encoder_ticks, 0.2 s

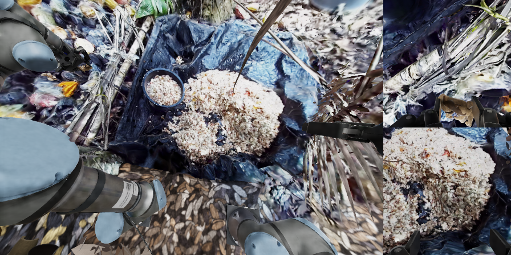R joints -72 -53 -111 -78 81 17, 372 -345 522, 47 -1 -88, -2 -100 0, 88. L joints -53 -108 -77 -59 91 164, 656 615 438, 33 28 -90, -78 62 -9, 43. Camera 226 -38 807, 37 11 -92, 13 -99 -7
1227,1440,781,1156,2972,2236,88,1447,820,1169,1372,3084,3918,43

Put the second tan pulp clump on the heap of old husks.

1227,1440,781,1156,2972,2236,88,1533,741,1256,1400,3078,4005,2
